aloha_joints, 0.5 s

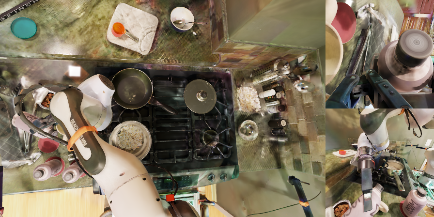R joints 36 26 -6 -96 65 106 -31, 460 521 165, -45 72 -53, -29 44 85, 63. Camera 444 216 929, 13 -23 -96, -1 -97 23
[0.630, 0.459, -0.104, -1.668, 1.135, 1.846, -0.536, 0.70]

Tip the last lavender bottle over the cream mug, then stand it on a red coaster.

[0.700, 0.465, -0.144, -1.597, 1.000, 1.802, 0.028, 0.27]
